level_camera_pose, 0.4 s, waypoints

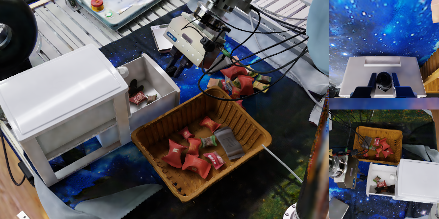R 29 647 628, -50 79 -35, 57 0 -82, 25. Camera 724, 1 79 61, 100 -1 0
R507662407450579465557500418025

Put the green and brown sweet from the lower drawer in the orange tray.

R516662413450579465557499418016
